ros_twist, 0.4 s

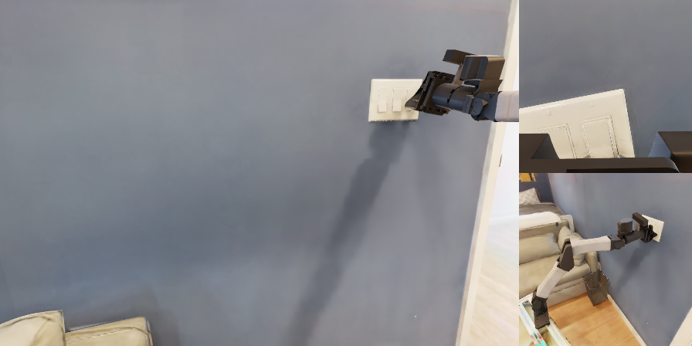R 684 -96 379, 98 -8 17, -4 -98 -19, 29. Camera -17 517 403, 95 -21 -24, -23 -97 -3

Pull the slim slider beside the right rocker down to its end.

twist: {linear: {x: 0.000, y: 0.000, z: 0.000}, angular: {x: 0.00, y: 0.00, z: 0.00}}
gripper: {position: 0.025}
